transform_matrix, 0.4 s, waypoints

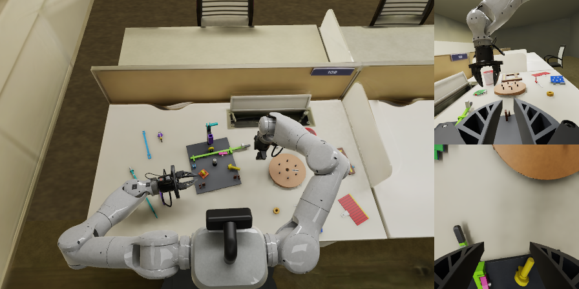R 485 -179 103, -1 13 -99, -100 -3 1, 54. L 335 113 177, 20 -98 -2, -97 -20 -11, 23. Camera -106 45 1272, 48 -3 -87, -4 -100 1
right matrix: 0.032 -0.999 -0.013 0.485 -0.991 -0.034 0.132 -0.179 -0.133 0.009 -0.991 0.103; gripper: 0.054
left matrix: -0.106 -0.974 0.200 0.335 -0.042 -0.196 -0.980 0.113 0.994 -0.112 -0.020 0.177; gripper: 0.023

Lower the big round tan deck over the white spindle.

right matrix: -0.152 -0.988 0.002 0.433 -0.988 0.152 0.000 -0.313 0.000 -0.002 -1.000 0.074; gripper: 0.068
left gripper: 0.025
